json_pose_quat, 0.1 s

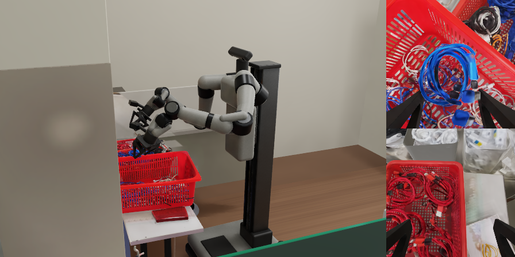R 506 -291 156, 72 -1 -70, 0 -100 1, 89. L 589 139 180, 35 -39 -85, -84 -54 -10, 60. Base. Camera 995 1713 886, -36 -87 -34, -92 38 0
{"right": {"position": [0.506, -0.291, 0.156], "rotation": [0.004, 0.921, 0.000, 0.388], "gripper": 0.089}, "left": {"position": [0.589, 0.139, 0.180], "rotation": [0.088, 0.838, -0.472, 0.260], "gripper": 0.060}, "base": [0.000, 0.000, 0.000]}

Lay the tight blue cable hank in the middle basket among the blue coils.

{"right": {"rotation": [0.004, 0.921, 0.000, 0.389]}, "left": {"position": [0.588, 0.109, 0.183], "rotation": [0.086, 0.856, -0.440, 0.258], "gripper": 0.055}, "base": [0.000, 0.000, -0.001]}
